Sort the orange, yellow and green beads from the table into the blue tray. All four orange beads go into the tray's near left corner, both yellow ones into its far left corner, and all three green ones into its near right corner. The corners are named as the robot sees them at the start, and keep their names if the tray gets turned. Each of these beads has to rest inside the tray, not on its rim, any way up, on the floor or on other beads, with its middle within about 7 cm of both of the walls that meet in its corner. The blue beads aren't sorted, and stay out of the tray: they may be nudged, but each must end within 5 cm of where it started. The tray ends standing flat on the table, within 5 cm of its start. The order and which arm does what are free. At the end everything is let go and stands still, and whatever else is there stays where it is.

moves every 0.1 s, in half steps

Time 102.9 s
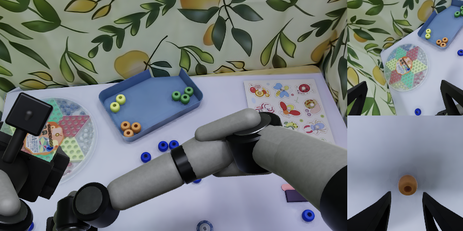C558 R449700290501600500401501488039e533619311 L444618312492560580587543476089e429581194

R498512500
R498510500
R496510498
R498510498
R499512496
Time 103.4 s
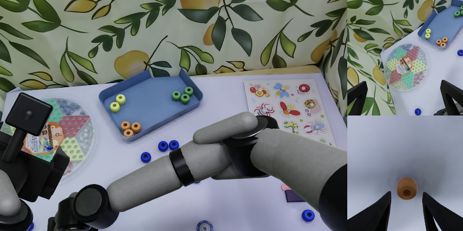C558 R448703290501600501401501489039e532620310 L444618312492560580587543476089e429581194

R501512496
R500510498
R501510496
R501512496
R501512496
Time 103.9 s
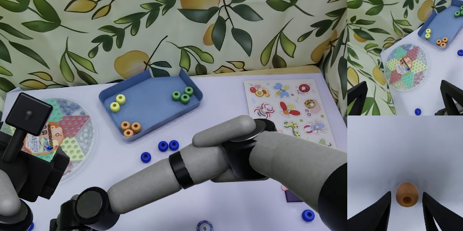C558 R448706290501600501401501489039e531622309 L444618312492560580587543476089e429581194

R498512498
R498506498
R499502496
R499500496
R501500496498498500479
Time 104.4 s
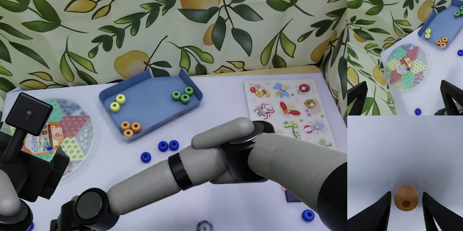C558 R448707290501600500401501489034e531623309 L444618312492560580587543476089e429581194

R501500496498498500479
R500500498498498500489
R500500500500500500492
R502502500500500500492
R500500500500500500492
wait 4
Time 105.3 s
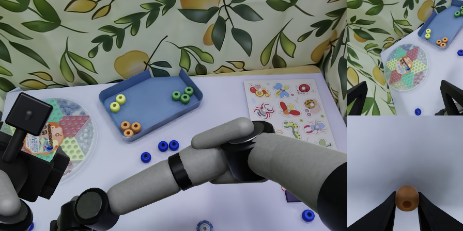C558 R448707290501600500401501488026e531622309 L444618312492560580587543476089e429581194

R502470500500500500474
R502440500
R507418527502504500490
R517418557506510501490
R533452577506510499490
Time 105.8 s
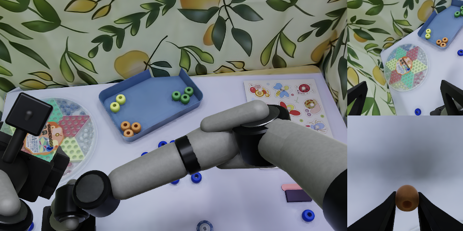C558 R448692295497600501401497490026e536615312 L444618312492560580587543476089e429581194

R535480577504508499490
R533494575502506498490
R529496572504506501490
R525494576504508502490
R527500574504506501490
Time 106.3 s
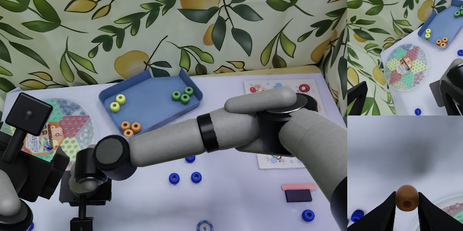C558 R455690313497600504400497495026e544611315 L444618312492560580587543476089e429581194

R527500576504506501490
R525498574504506502490
R525498576504506502490
R527498576504506502490
R525498574504506502490
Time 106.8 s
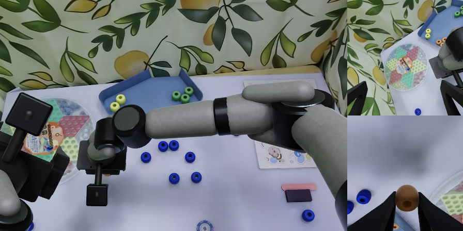C558 R461690330495600506400495500026e549609316 L444618312492560580587543476089e429581194

R523496573504506502490
R525498576504506501490
R525498576504506501490
R525498576506506503490
R523496575506506503490
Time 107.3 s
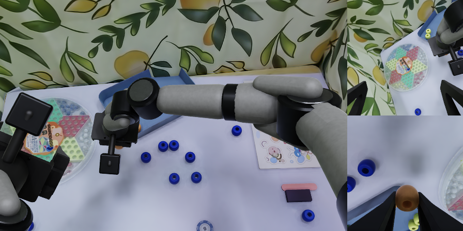C558 R466691348494599509400493506026e550608316 L444618312492560580587543476089e429581194

R525496574504504502490
R523496571504504502490
R520502569504504502490
R516504568504504502490
R514506564503504504490
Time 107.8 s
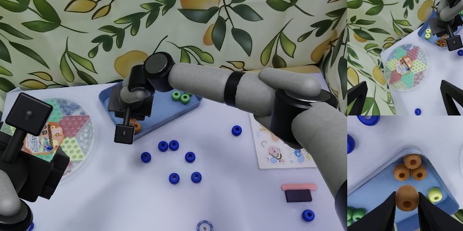C558 R473691366493599513401492510026e548608317 L444618312492560580587543476089e429581194

R510528550501504504490
R506546535
R502552518500502502490
R491528505
R490520499
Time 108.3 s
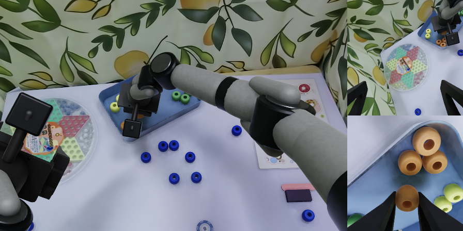C558 R476700376492599515402489514026e541613316 L444618312492560580587543476089e429581194

R488522498
R494528497
R495524493
R489510491
R485500488
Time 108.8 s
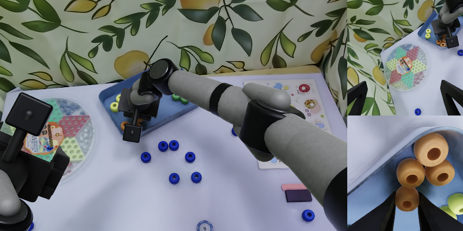C558 R475705375491598515402489513026e538615315 L444618312492560580587543476089e429581194

R485498488
R491500493
R499502496
R497500492
R497500490
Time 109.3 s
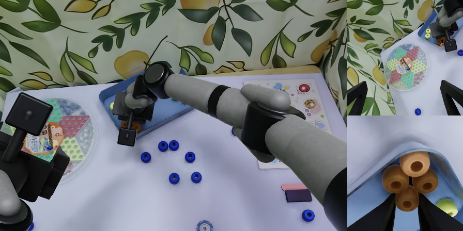C558 R471705372489598515402488512026e538615315 L444618312492560580587543476089e429581194

R501500496
R506502503
R506502503500500498514
R504502501500500498509
R502500500500500498507
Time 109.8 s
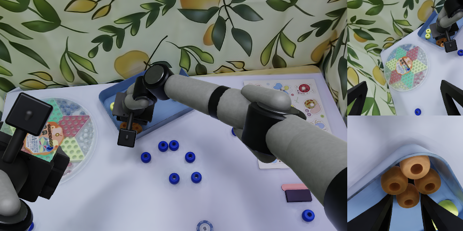C558 R472705372490598515402488513034e539615315 L444618312492560580587543476089e429581194

hold
hold
hold
hold
R502476496
R505454493
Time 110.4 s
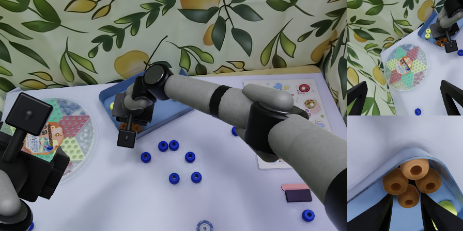C558 R471703370490599514401489512034e541614315 L444618312492560580587543476089e429581194

R509428495
R518418500501504496500
R528406487501504492500
R529396475501502490500
R537422464501500490500
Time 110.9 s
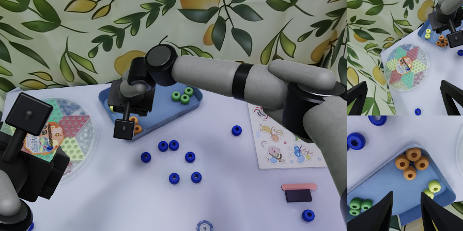C558 R474684365494599513401493512034e552604317 L444618312492560580587543476089e429581194

R543454465501504492500
R541480461499504494500
R532484470499502494500
R525486479
R519494480
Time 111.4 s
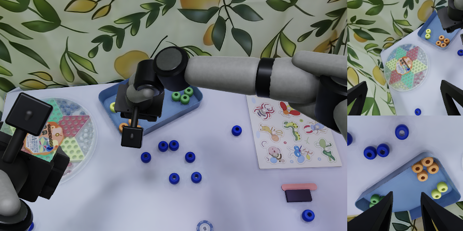C558 R481676357499599514401497512034e561596316 L444618312492560580587543476089e429581194

R519502480498502498500
R514500486
R509496489
R511498489500502498500
R511500489
